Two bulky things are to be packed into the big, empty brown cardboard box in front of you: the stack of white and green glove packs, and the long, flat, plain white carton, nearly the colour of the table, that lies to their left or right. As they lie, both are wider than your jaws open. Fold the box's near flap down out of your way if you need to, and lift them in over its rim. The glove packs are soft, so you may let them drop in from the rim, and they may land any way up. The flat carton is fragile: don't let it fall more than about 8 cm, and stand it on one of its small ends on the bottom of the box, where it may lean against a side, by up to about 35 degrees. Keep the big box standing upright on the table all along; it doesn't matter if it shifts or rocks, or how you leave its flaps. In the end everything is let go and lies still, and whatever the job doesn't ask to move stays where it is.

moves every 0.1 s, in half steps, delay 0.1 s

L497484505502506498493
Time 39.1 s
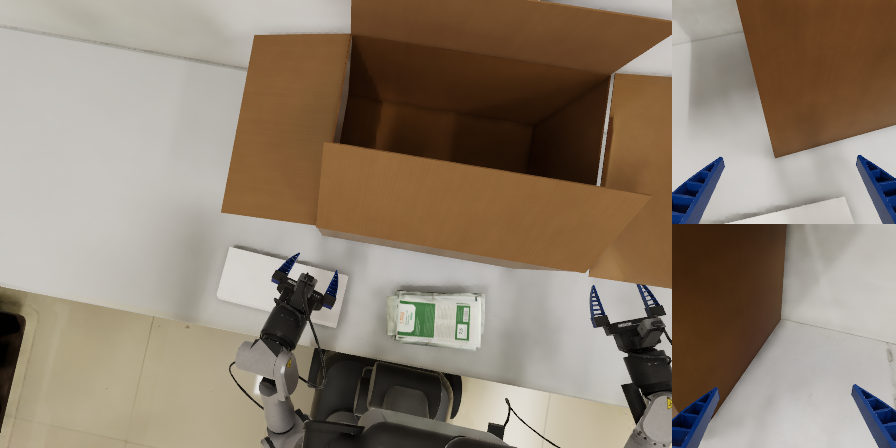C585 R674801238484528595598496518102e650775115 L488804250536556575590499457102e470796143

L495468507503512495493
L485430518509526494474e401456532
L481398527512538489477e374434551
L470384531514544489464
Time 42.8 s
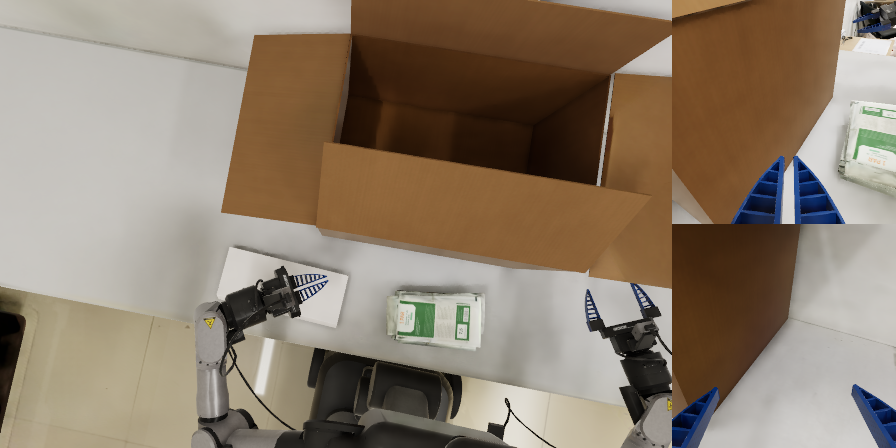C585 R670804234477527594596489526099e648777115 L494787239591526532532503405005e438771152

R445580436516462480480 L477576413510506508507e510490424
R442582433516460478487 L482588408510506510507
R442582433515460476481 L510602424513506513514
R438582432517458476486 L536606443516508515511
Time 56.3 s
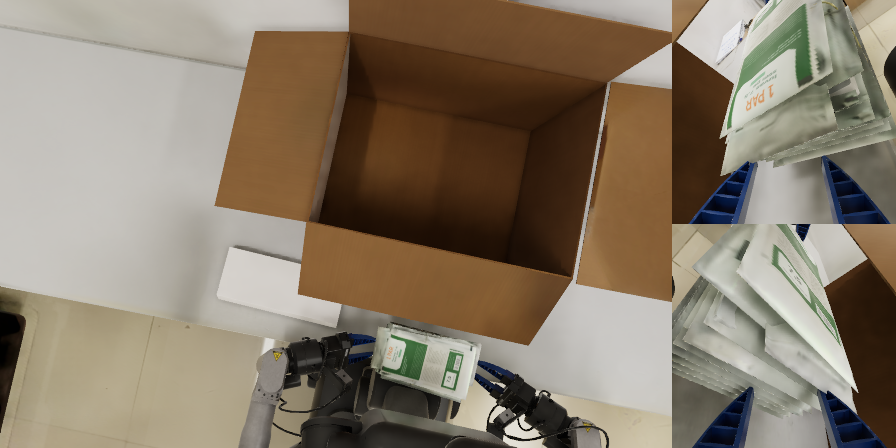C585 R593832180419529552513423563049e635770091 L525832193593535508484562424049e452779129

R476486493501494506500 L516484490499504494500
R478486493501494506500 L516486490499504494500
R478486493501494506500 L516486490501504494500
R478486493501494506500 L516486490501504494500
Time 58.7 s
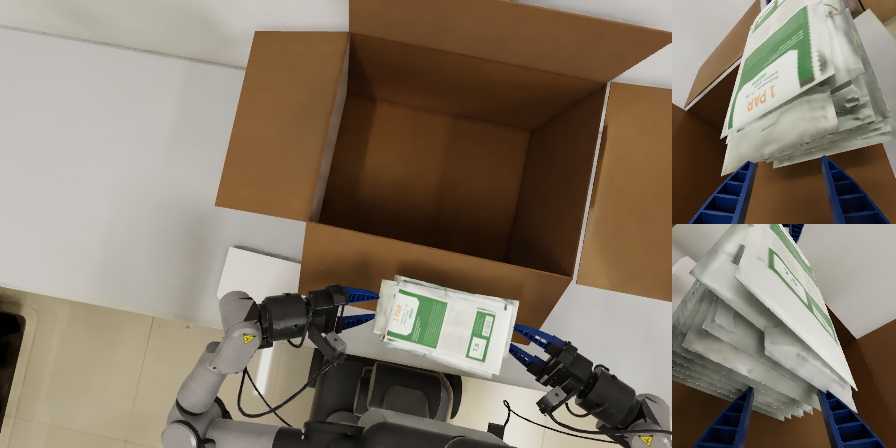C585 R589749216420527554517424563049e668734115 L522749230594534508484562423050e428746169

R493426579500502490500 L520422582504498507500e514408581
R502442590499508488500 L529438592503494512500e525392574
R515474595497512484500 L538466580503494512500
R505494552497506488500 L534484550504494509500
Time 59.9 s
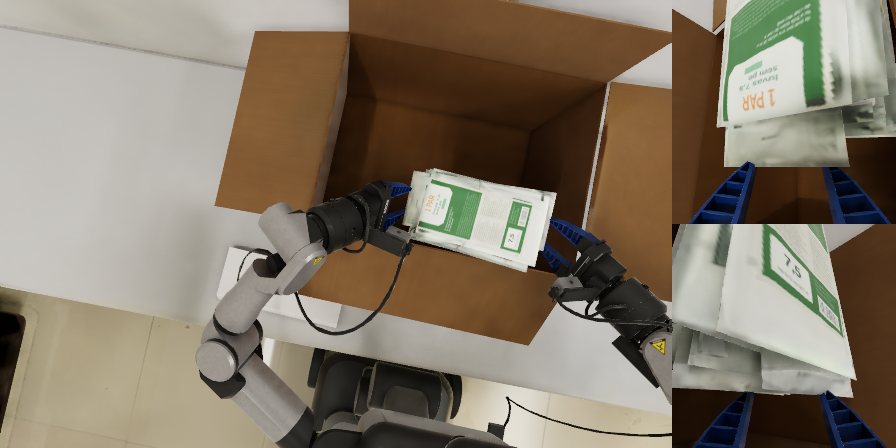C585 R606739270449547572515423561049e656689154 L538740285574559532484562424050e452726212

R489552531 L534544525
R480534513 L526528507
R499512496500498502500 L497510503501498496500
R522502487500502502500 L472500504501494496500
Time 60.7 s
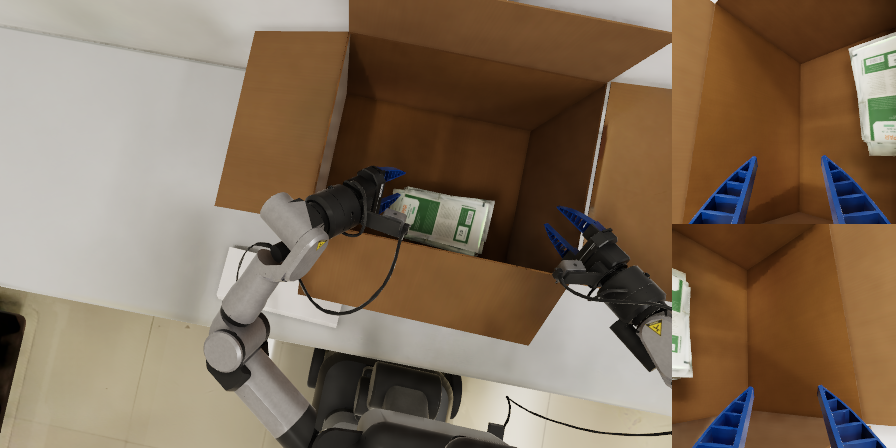C585 R615748275455549575518423561049e657691158 L534748293571560537487562423050e454729214

hold
hold
R502488489498494500512 L489488496500496500500
R506474482498488500512 L479476490500492500500
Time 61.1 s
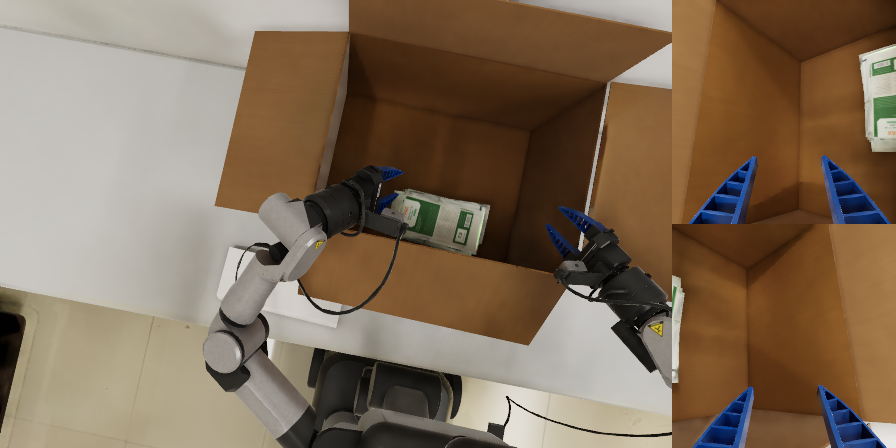C585 R615748274454549574518423562052e658692157 L533747293570560538488562423050e452728213

R518448478502480502528 L453454474500484500500
R520432469502472502522 L432438462498476498500
R522446479502482502519 L412468446491468496511
R516464490502490502509 L401510434484464493511
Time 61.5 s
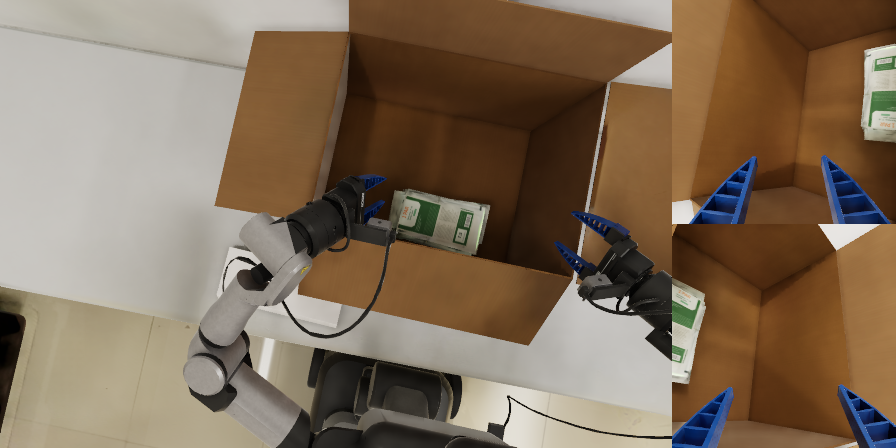C585 R618739268443550565508424564083e660693154 L522738286566560546501560420052e444721203

R505484495500494502505 L394544427478462495517
R505494503 L400550430478464493512
L435540457485476497506
L427542457483472498512e523422419
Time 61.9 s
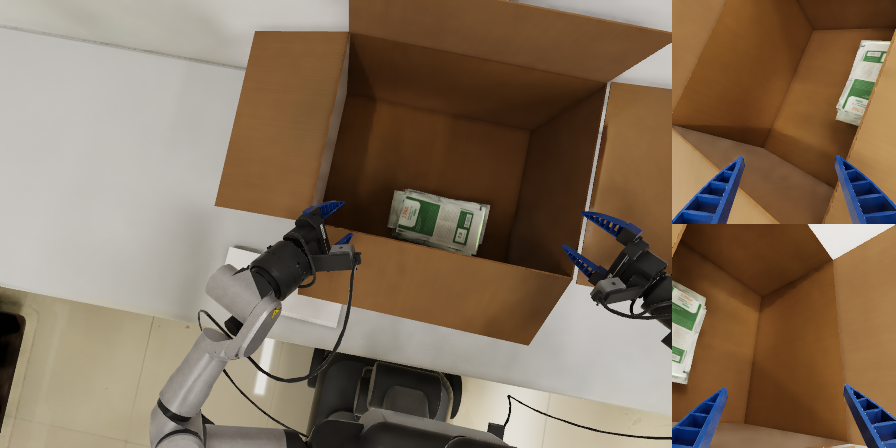C585 R619736267440549564506424564090e660694154 L504743273558562553525549416070e435703176

L412544438479466490511e525430402
L389558434475458491516
L395560435475458491511
L402572448476456493512
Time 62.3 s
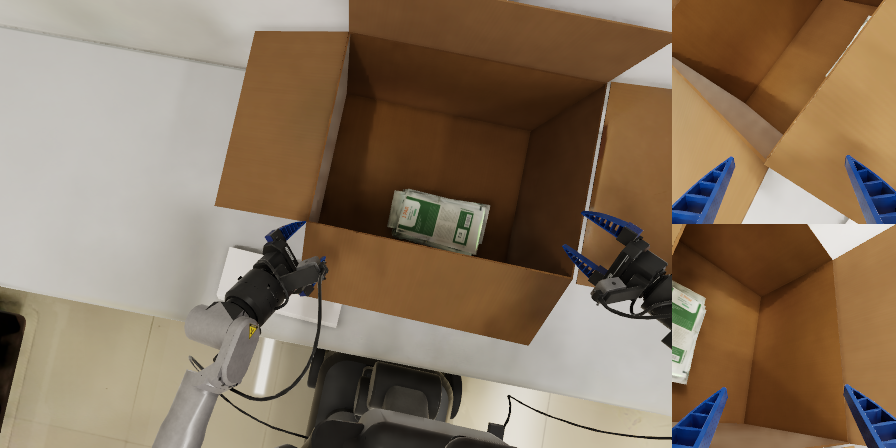C585 R619736267440549564506424564090e660694154 L485753261548567557548534419088e439691159

L407584459476456493507
L414600474474456493506
L422610489474454495500
L432620499475456497500
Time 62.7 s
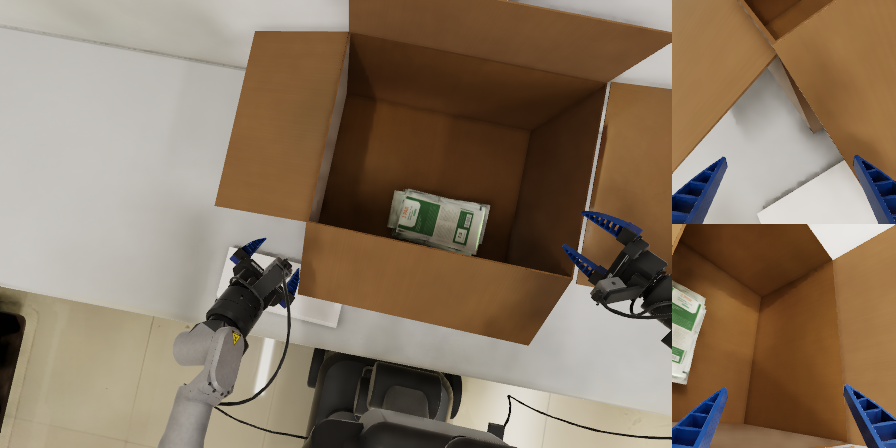C585 R619736267440549564506424564090e660694154 L467770255532575558574518435098e442688156

L437622504475458497500
L436620508475460497500
L437622510473460500500
L439622510473458500500
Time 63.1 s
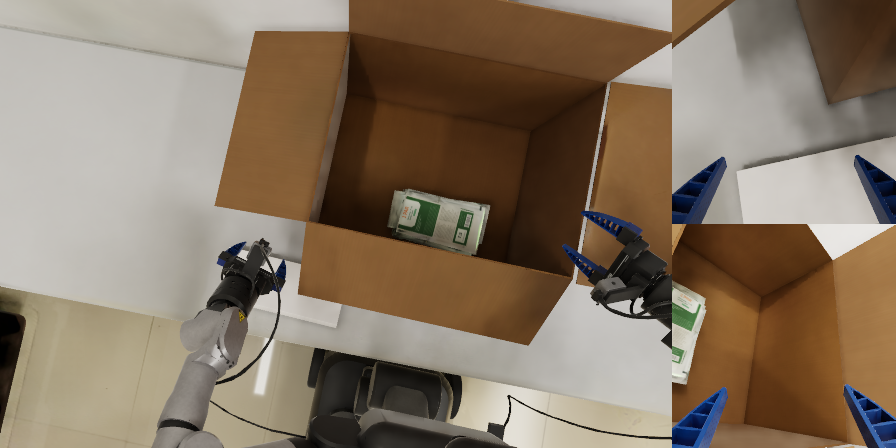C585 R619735267440549564506424564090e660694154 L454794257517584552592506460099e443689173

L440618507475460499500
L461578498484476500500
L463576500484476500500
L472554504489480498500
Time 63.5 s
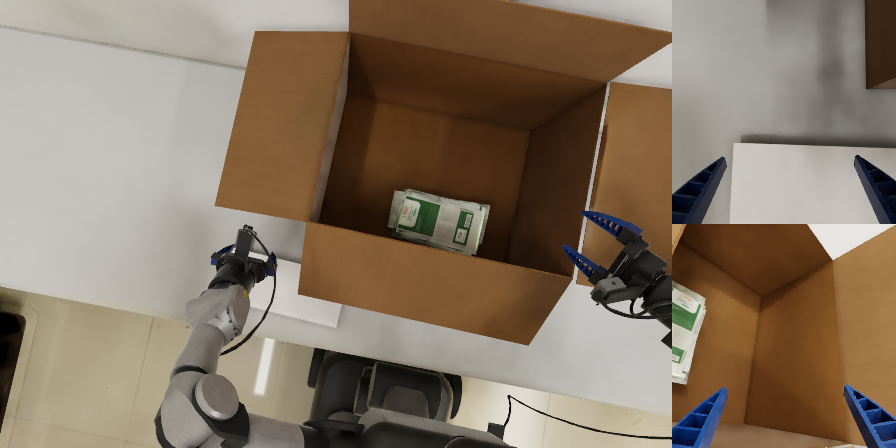C585 R619735267440549564506424564090e660694154 L444813259506590542599501484099e445697190

L463574500485476499500e500554547
L472554502487480499500
L464574502484478502500
L449598509481466498500
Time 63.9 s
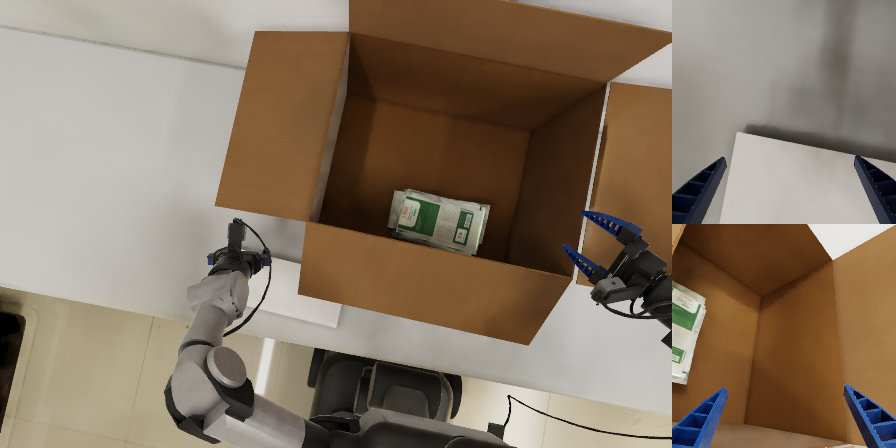C585 R619735267440549564506424564090e660694154 L437826260501594535600499500099e446707200

L449602503481468498500e509600549
L454588498484472500500
L473558500488482501500
L484536500492490500500
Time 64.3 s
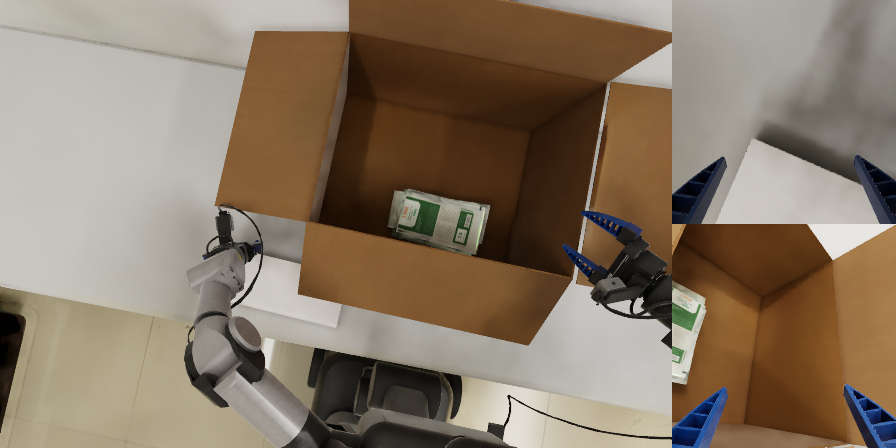C585 R619735267440549564506424564090e660694154 L428843262496597523598499522099e449723209

L492516500
L496506499
hold
hold
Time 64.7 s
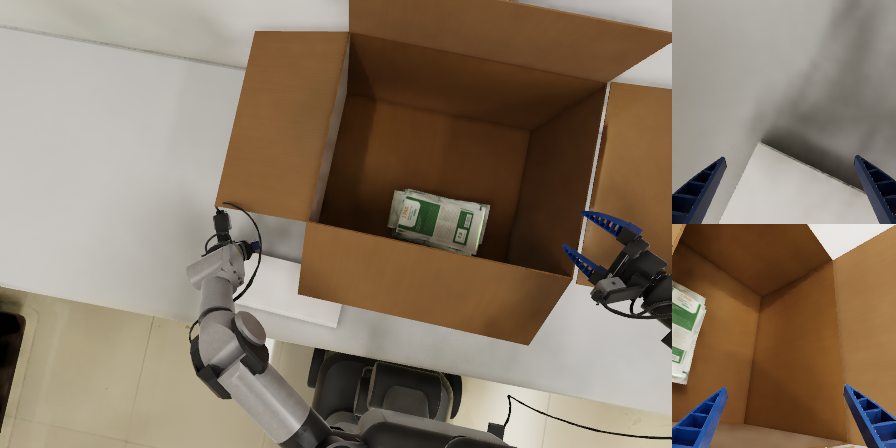C585 R619735267440549564506424564090e660694154 L426846262495598520597500525099e450727211

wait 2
L498502490
L496502480
L493500479
L492498483
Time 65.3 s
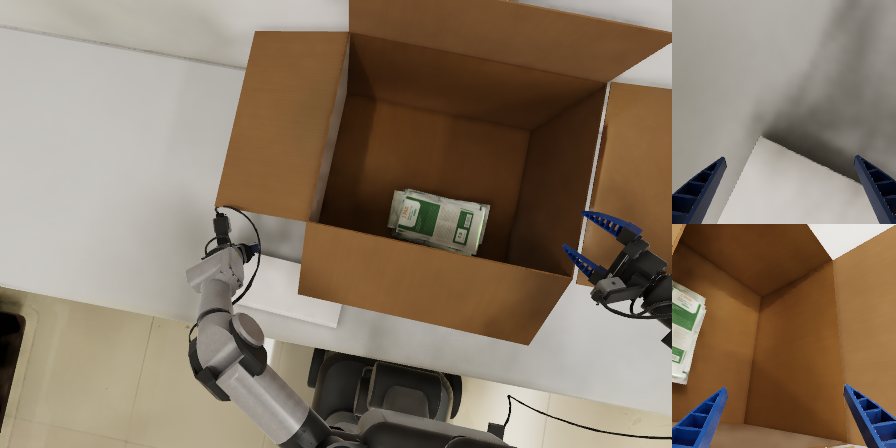C585 R619735267440549564506424564090e660694154 L426847260495598520597499525099e449727210

L494498491
L495500497
hold
hold
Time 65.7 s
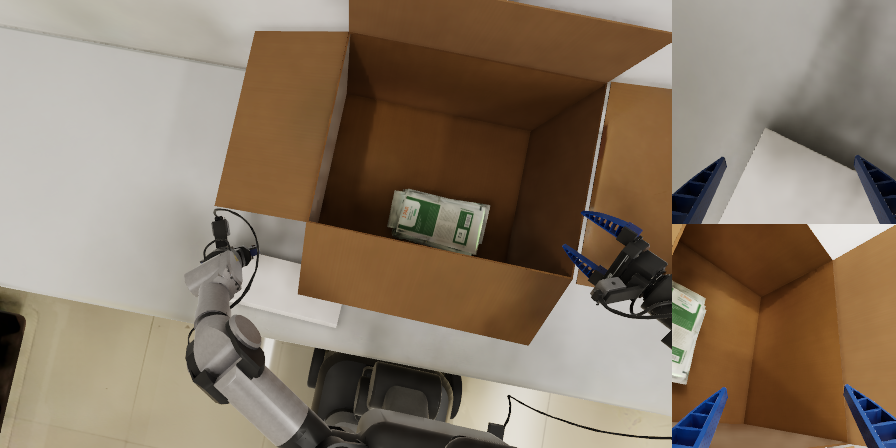C585 R619735267440549564506424564090e660694154 L425847258495598520597500525099e448727209

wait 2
L498514500500502502500
L498530500
L503552493
L504566489
L513546464
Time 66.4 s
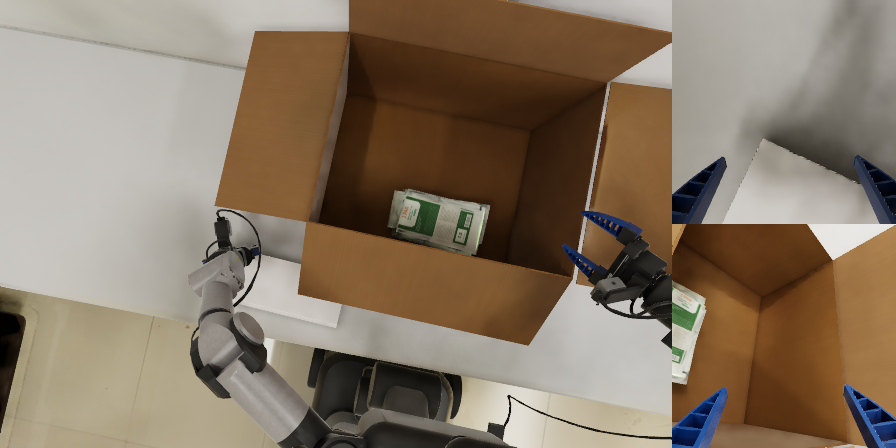C585 R619735267440549564506424564090e660694154 L425854258495598521597500524099e449731210

L519518449498498498500
L539504434493490495500
L558502428489484494500
L570500427486484493500
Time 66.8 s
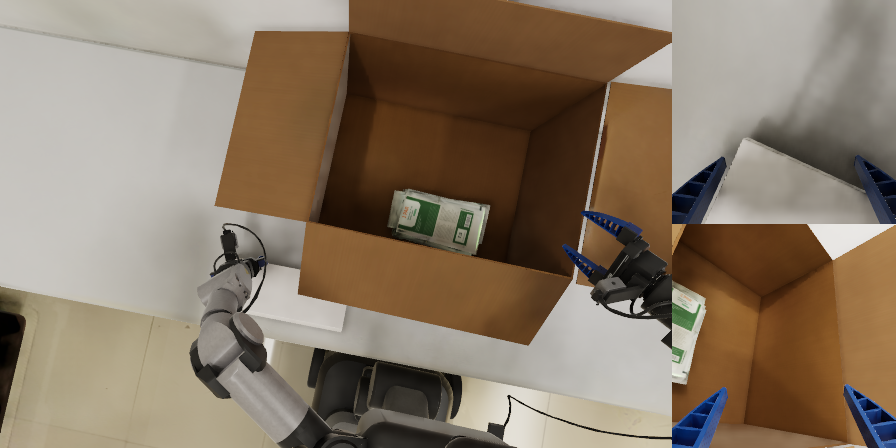C585 R619735267440549564506424564090e660694154 L430858248495598518596500529100e449731210

L570500429486482493500
L566500430489482494500
L568500429489482494500
L568500429486482493500
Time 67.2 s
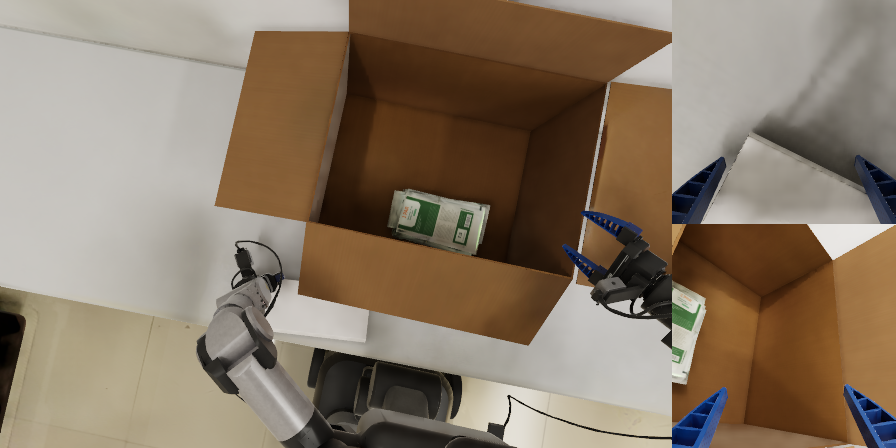C585 R619735267440549564506424564090e660694154 L444858234497600510590498543100e454725214

L568500429486482493500
L566500430489482494500
L568498428487482495500
L562498431486482493500
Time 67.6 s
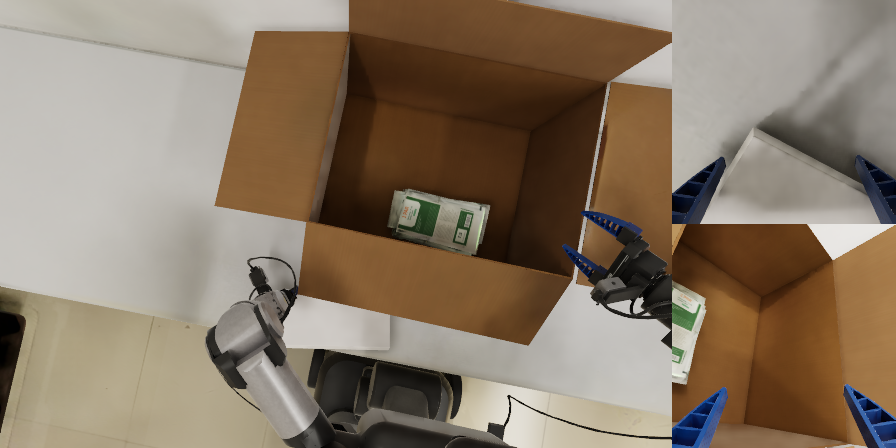C585 R619735267440549564506424564090e660694154 L458859219501600501583499555100e459723217

L558500438490484494500
L542500458493490495500
L530500469493494495500
L513500485
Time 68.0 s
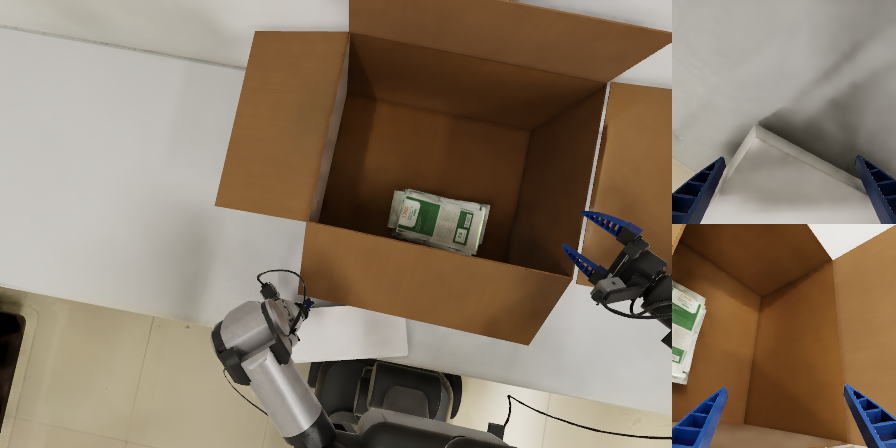C585 R619735267440549564506424564090e660694154 L468859209505600495578500563100e461723218

L508500490
L503500495
L503500495
L503500495
L503500497
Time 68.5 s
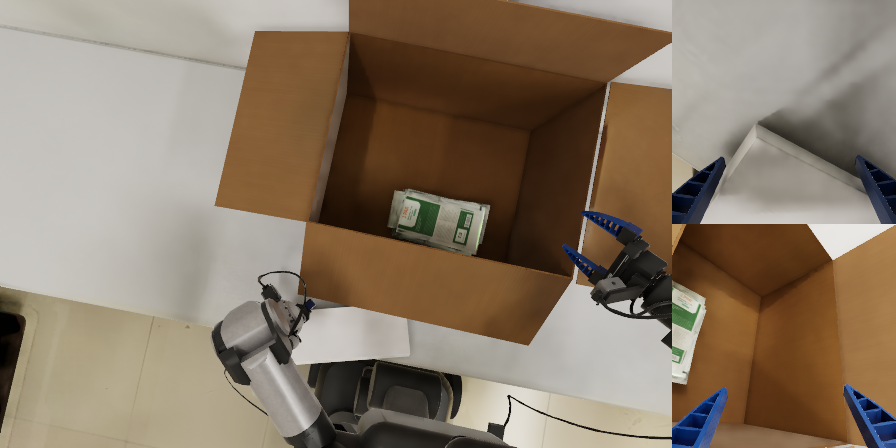C585 R619735267440549564506424564090e660694154 L469859208505600494577500564100e461723218

hold
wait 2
L493488508
L485474518
L483434508501500496500
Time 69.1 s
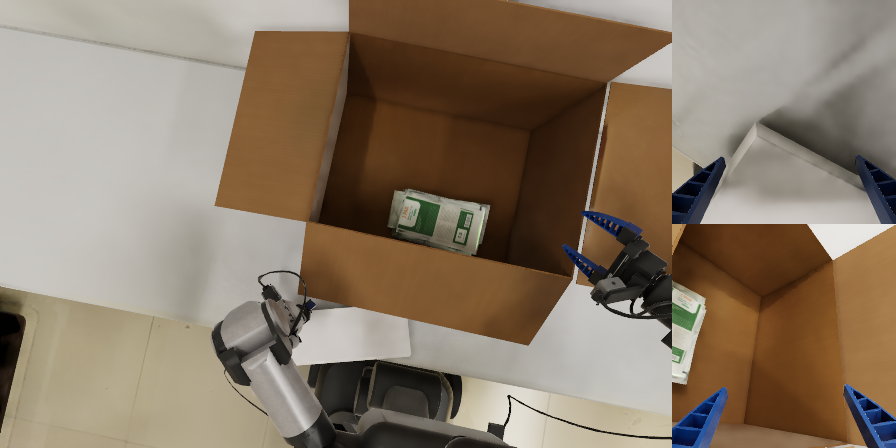C585 R619735267440549564506424564090e660694154 L469857208506600493577500564100e460720216

L486402491502500491500
L483418440504502470500
L476446401506506452500
L466466401503500460500
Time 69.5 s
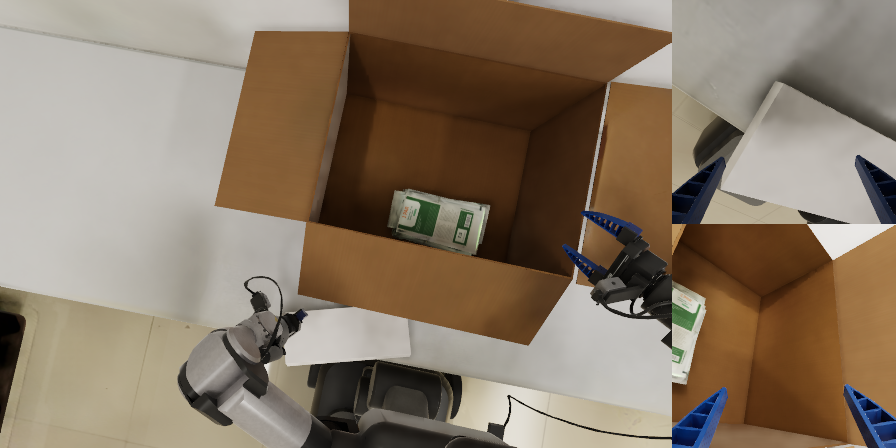C585 R619735267440549564506424564090e660694154 L465841199522597493579487560100e449708202

L488482437505500468500
L489480433502502465500
L487484443502500473500
L484500456512492479500
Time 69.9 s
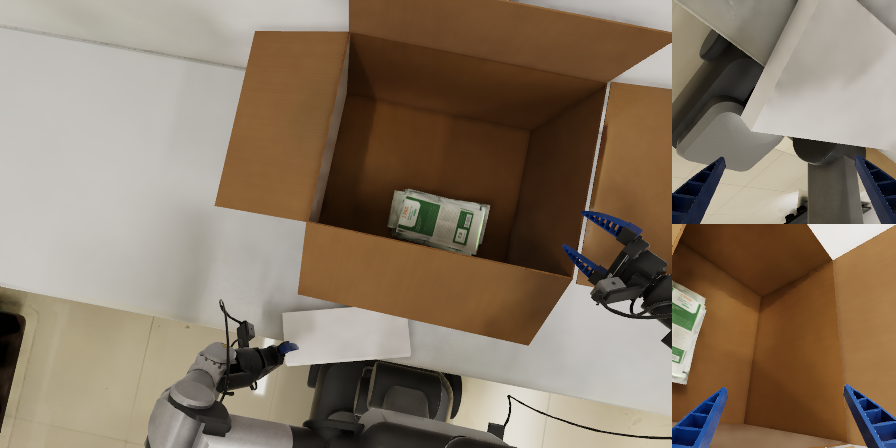C585 R619735267440549564506424564090e660694154 L463836182547588493574465558100e434709180

L492506471515490482500
L485512452518484480500
L492528465534478478500
L492548465535468482500
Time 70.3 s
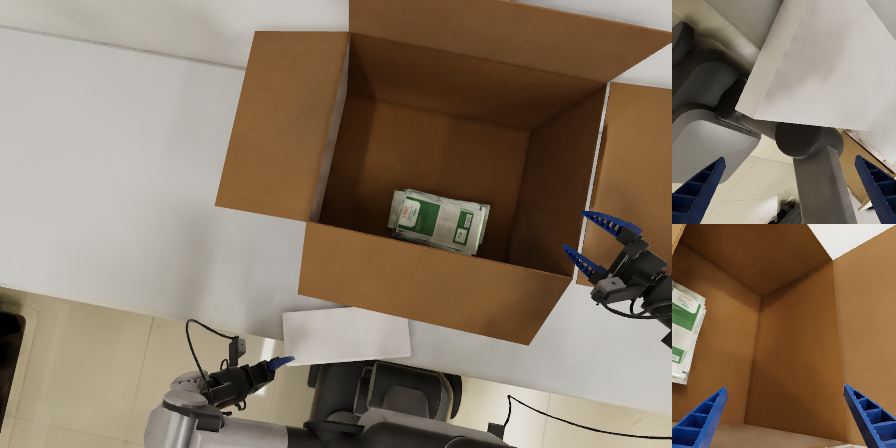C585 R619735267440549564506424564090e660694154 L462837176561578512562444555100e430718173

L501550475539466483500
L501550477540466485500
L501548477537466484500
L500548482539468483500
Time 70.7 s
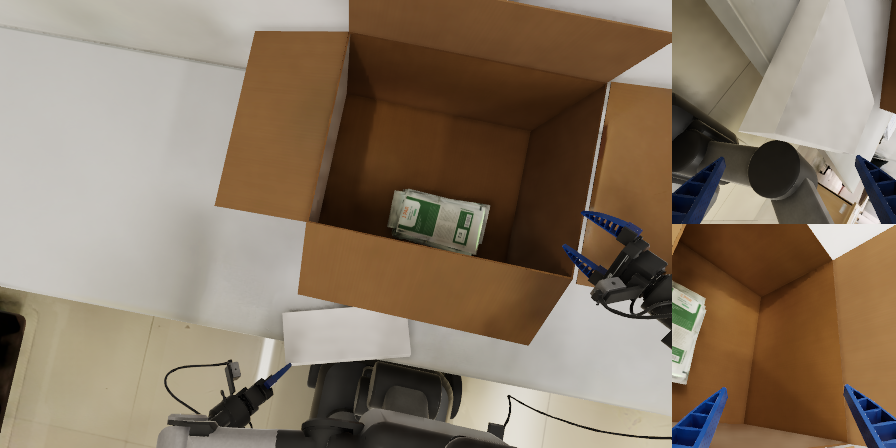C585 R619735267440549564506424564090e660694154 L462846173564560549539421546100e427741157

L500544484536474486500
L503538485528478490500
L502526491519486494500
L503518495512492497500
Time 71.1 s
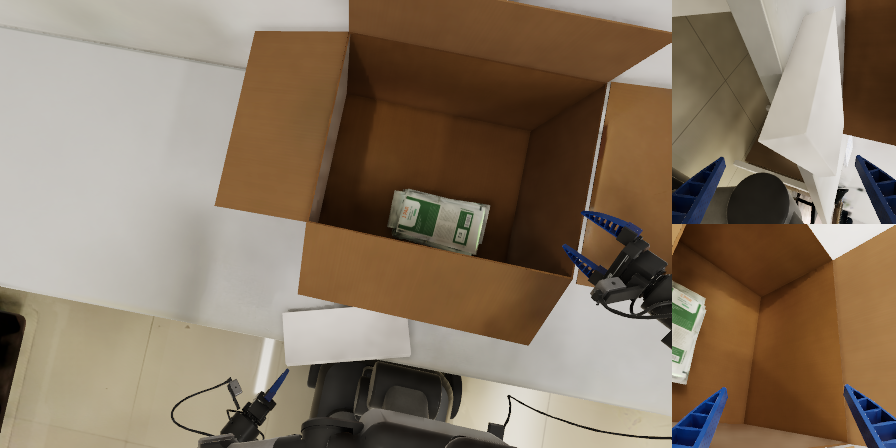C585 R619735267440549564506424564090e660694154 L463853170557539572523408532100e436765139

L500510500506496501500e522522479
L502506500e509506486
L496502499
L499504496
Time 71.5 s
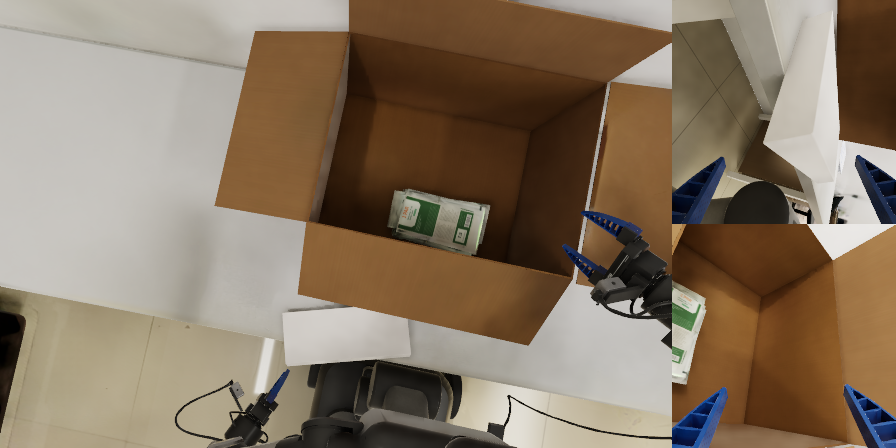C585 R619735267440549564506424564090e660694154 L463854170555535576521406528100e441770136

L502504498
hold
hold
hold
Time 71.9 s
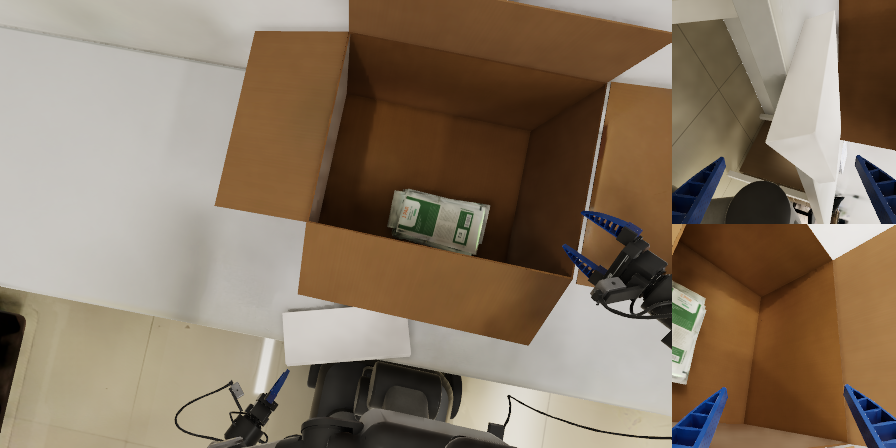C585 R619735267440549564506424564090e660694154 L463855170555536575522407528100e441770136

hold
L508502510
L517504523
L530506544500500498491
L540510559500500498491
L543508562502500500489e493494506
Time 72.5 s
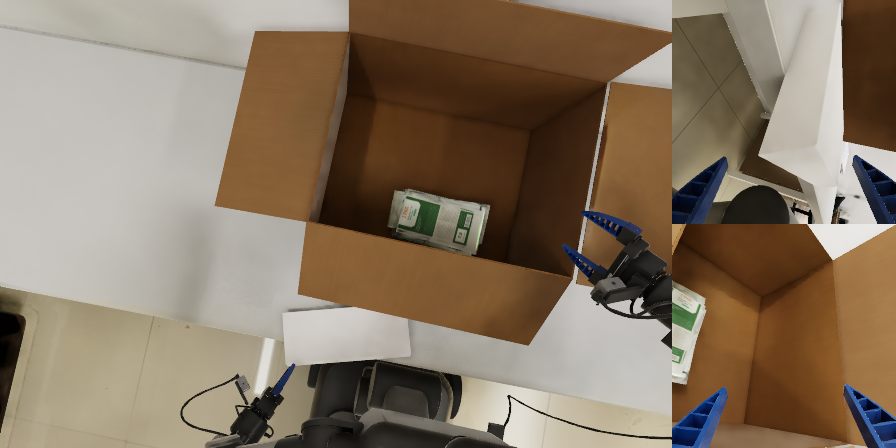C585 R619735267440549564506424564090e660694154 L468857175556537574522407530095e439769137

L540508559502500500493e498498500
L526504541502498500494
L518502527
L507498515500500500460
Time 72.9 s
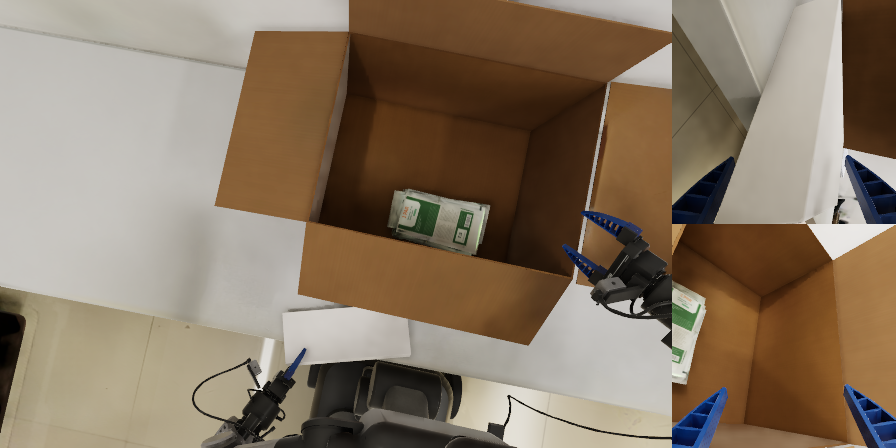C585 R619735267440549564506424564090e660694154 L475858185556536575522407529085e438768139

L500496508502500500460
L497494505502500500460
L498496500498500500460
L498482500498500500460
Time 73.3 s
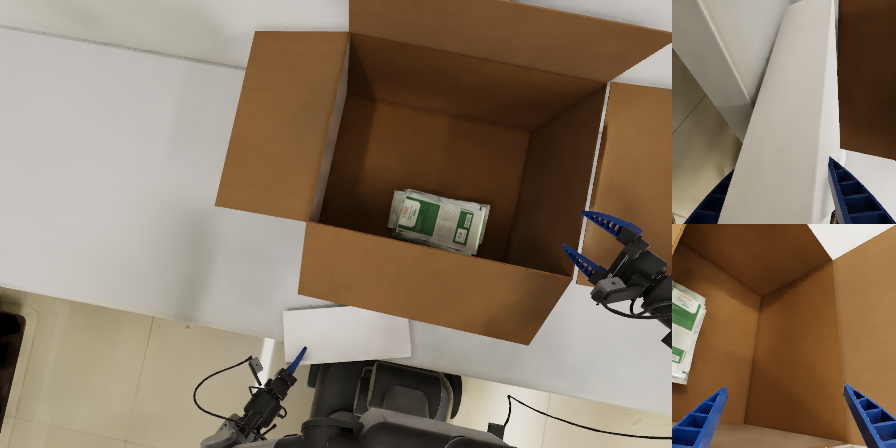C585 R619735267440549564506424564090e660694154 L476857186556535575521406528055e438767139

L498468498498500502460
L497448497502500500460
L497432495505500495460
L497422495512500491460e488456482
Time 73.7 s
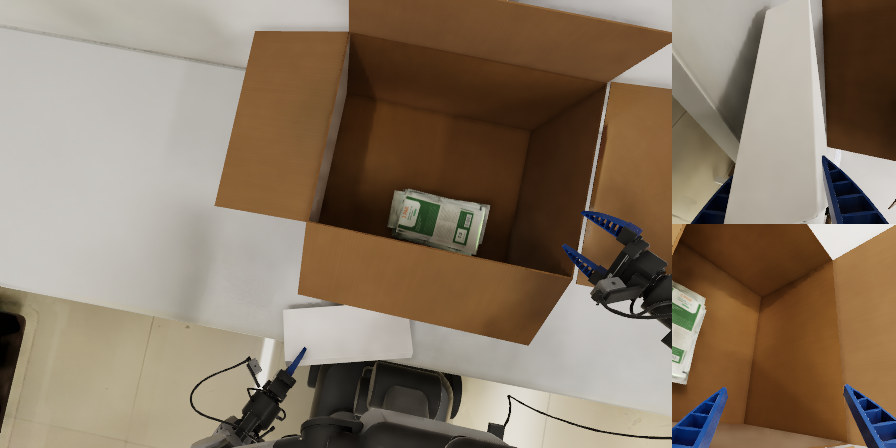C585 R619735267440549564506424564090e660694154 L476848187557533575520406527046e434760139

L497418497518500488460e495466477
L496438499514498491460
L498456502508498492461
L501474504505500495462
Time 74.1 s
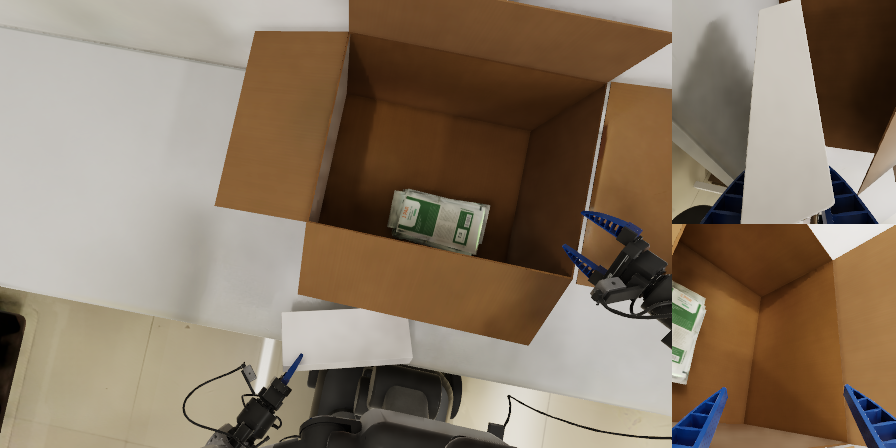C585 R619735267440549564506424564090e660694154 L475835186558524578514403519038e433754137

L501488504503500497463
L501492504
L501492504
L501492504
L501492504
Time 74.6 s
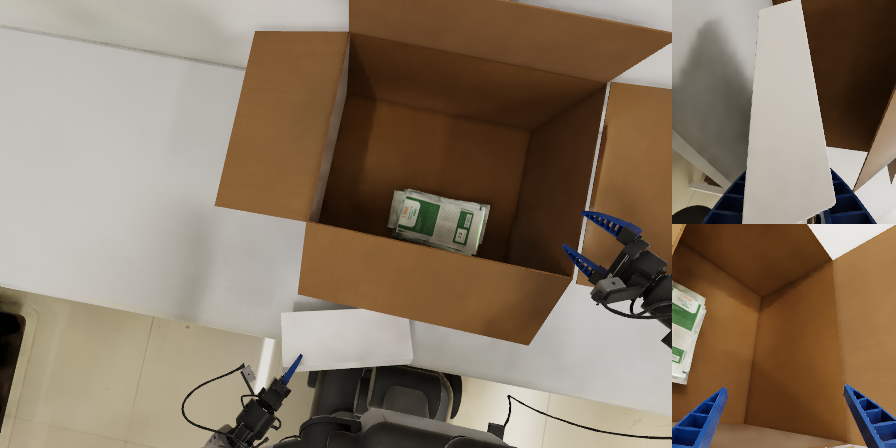C585 R619735267440549564506424564090e660694154 L475834186559522578513402518037e432753137

L503494503
L502496502
hold
hold
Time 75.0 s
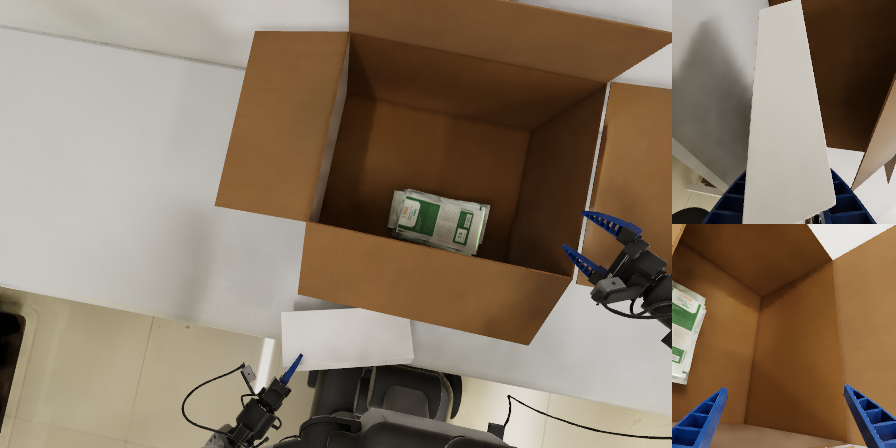C585 R619735267440549564506424564090e660694154 L476833186559521578513402517037e432753137

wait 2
L501486504503506497490
L500474510507512496490
L501440522517526492490
L503412530522538489490
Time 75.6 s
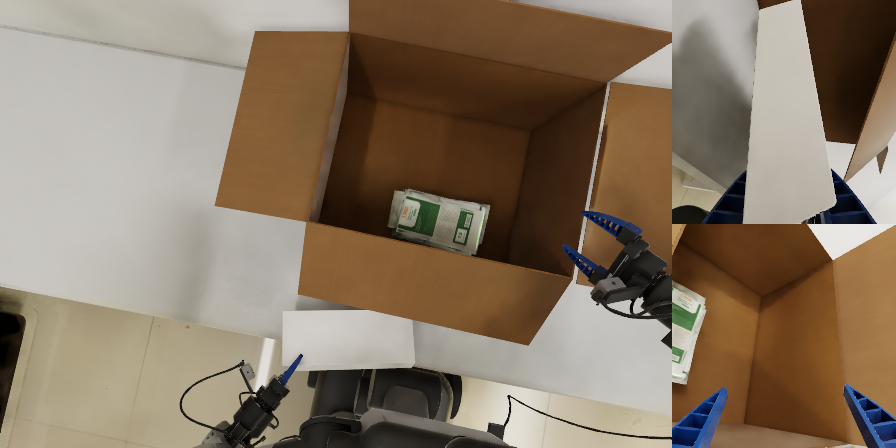C585 R619735267440549564506424564090e660694154 L476828187565516575511401512037e431751139

L502388528521530491490e479438533
L502376520513518493490e480408523
L505368513505508495490
L503368516499502496490
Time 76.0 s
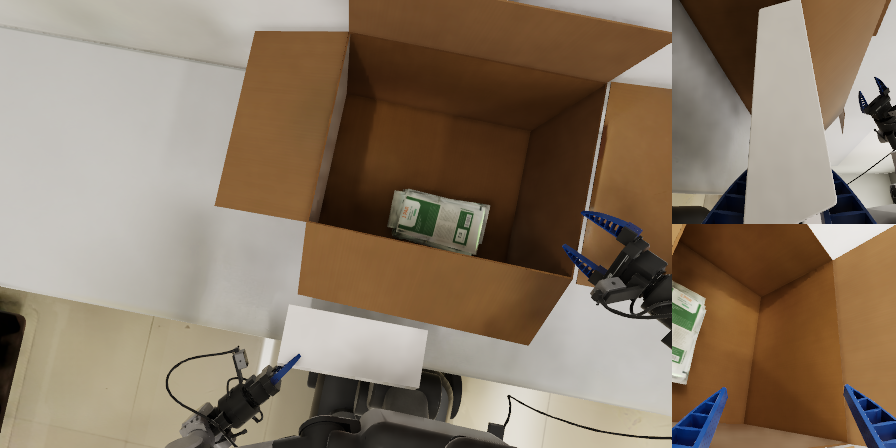C585 R619735267440549564506424564090e660694154 L477804192578503563505400498037e427738147

L504378536
L506388556
L506392581e527394482
L508384601e534402441
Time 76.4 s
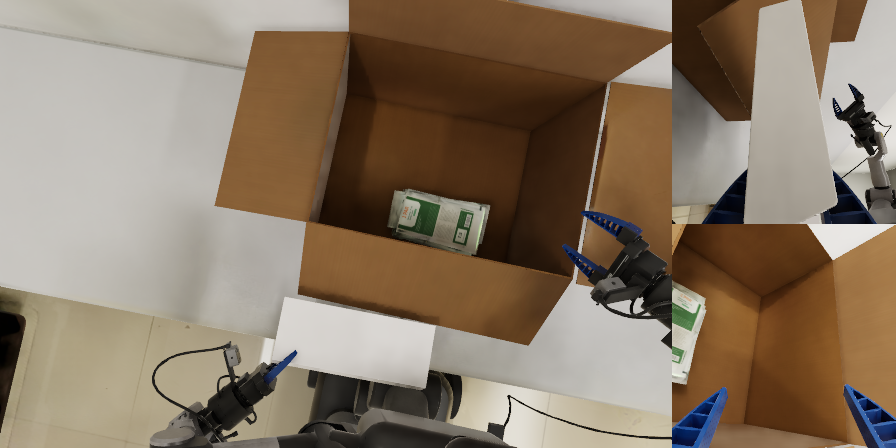C585 R619735267440549564506424564090e660694154 L477782199578501563503400498037e428717156

L507370621498504502490e539410426
L505360632501506504490e538426432
L507362632503504505490e530448452
L508376619505502505490e518472478
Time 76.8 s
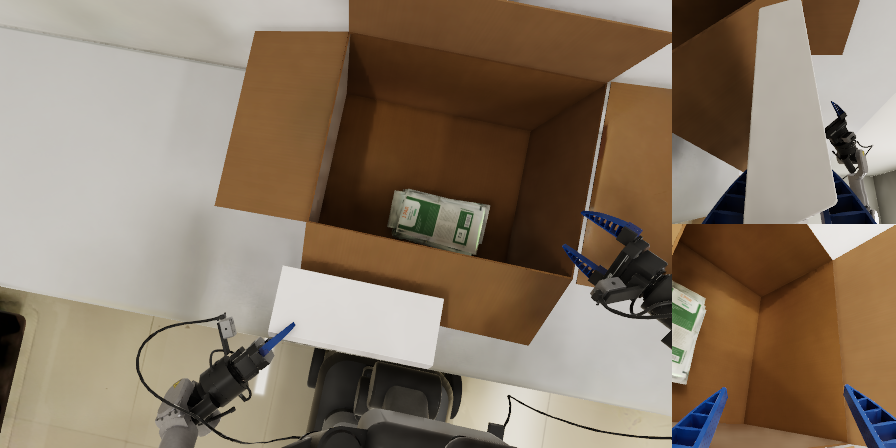C585 R619735267440549564506424564090e660694154 L478762220579502562501400501037e432705147

L516406609505500505490
L523424612505500505490
L538440616
L551452620505500503490
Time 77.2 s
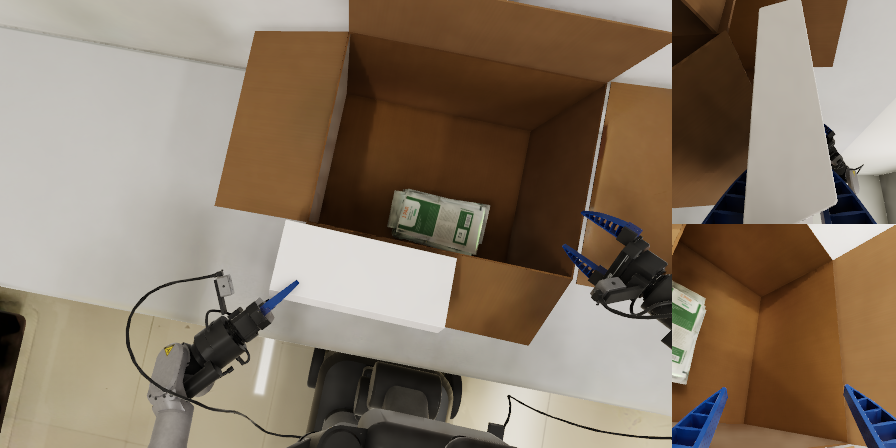C585 R619735267440549564506424564090e660694154 L483744243579504561504400500037e433702149

L561470620503500505490
L567478618505500505490e487536587
L571482617505500503490e495538595
L571480617505500503490
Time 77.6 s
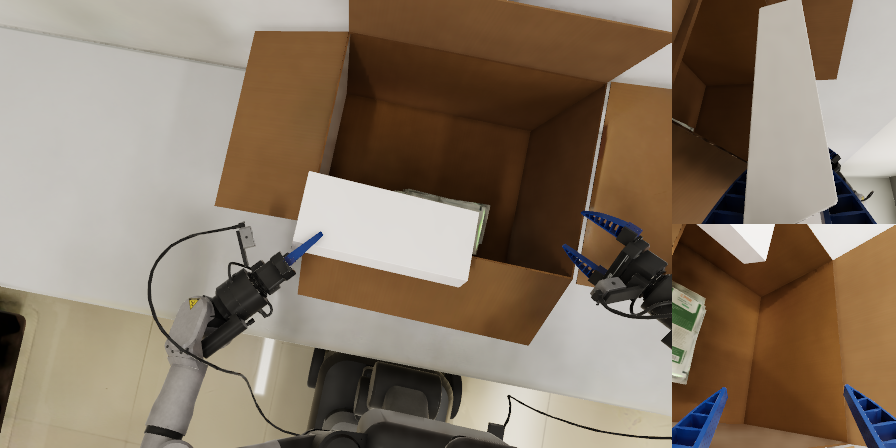C585 R619735267440549564506424564090e660694154 L496740267579506561509400499037e431708166

L569482618504498507490
L568484620505498511490
L559484618510500526490
L553486617513498540490
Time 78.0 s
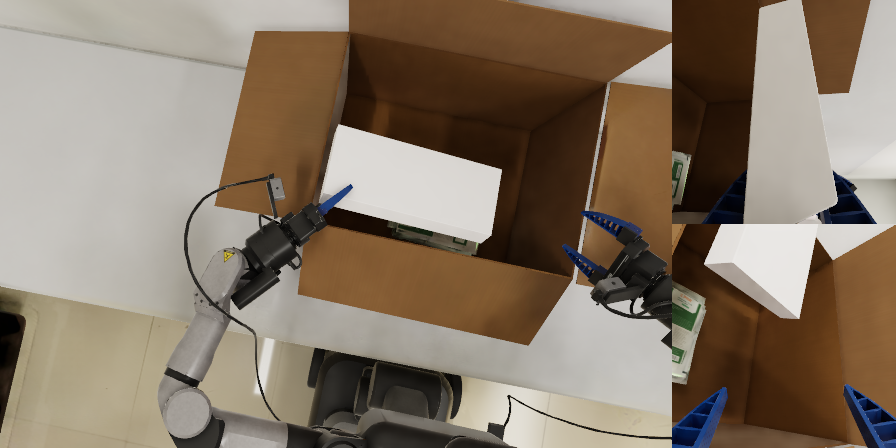C585 R619735267440549564506424564090e660694154 L510740291579513560518402497037e436713188

L532484597517496549490
L519488576518498553490
L509488568518498553490
L510486563518498553490
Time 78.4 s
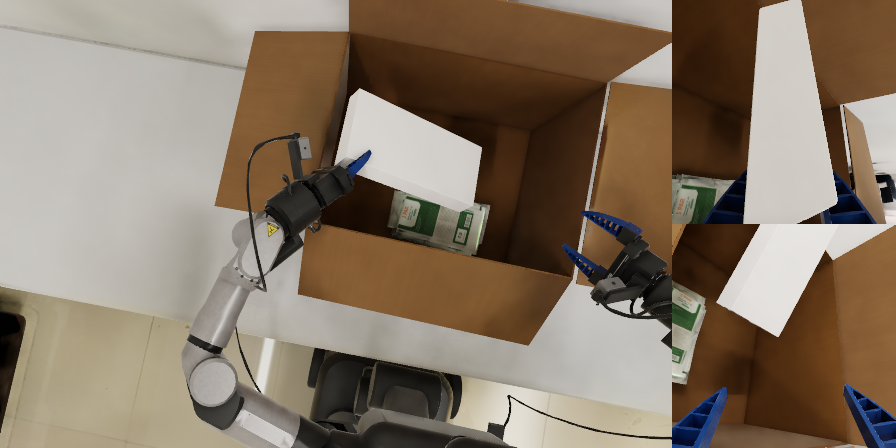C585 R619735267440549564506424564090e660694154 L517742308570536562553416489037e447710203

L510484563518498553490
L510484563518498553490
L508496564518498551490
L510506561517498549490
